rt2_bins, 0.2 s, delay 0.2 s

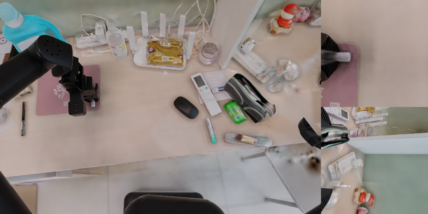R 368 -451 214, 91 33 -26, 34 -94 -1, 94. L 480 301 20, 0 0 -100, -13 99 0, 13. Camera 167 11 849, 32 1 -95, 1 -100 -1

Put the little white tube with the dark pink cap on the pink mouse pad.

0 128 128 128 128 128 128 0 128 128 128 128 128 128 187
